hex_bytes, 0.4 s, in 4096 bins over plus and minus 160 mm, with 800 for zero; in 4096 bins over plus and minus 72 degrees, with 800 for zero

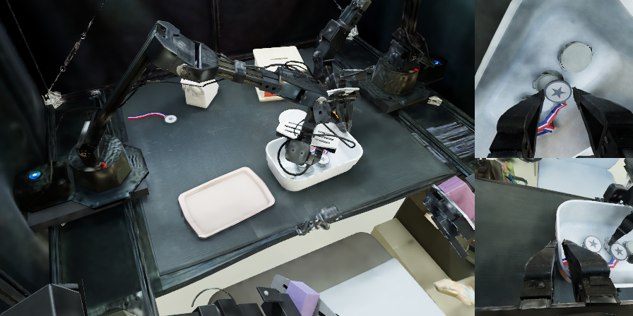R 296 608 671, 27 51 -81, -88 -20 -42, 5. L 174 651 596, -3 100 1, -91 -3 41, 38. Camera 680, 0 73 68, 100 0 0

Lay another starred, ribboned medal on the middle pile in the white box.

800800800800800800FC58078068108008008049A2
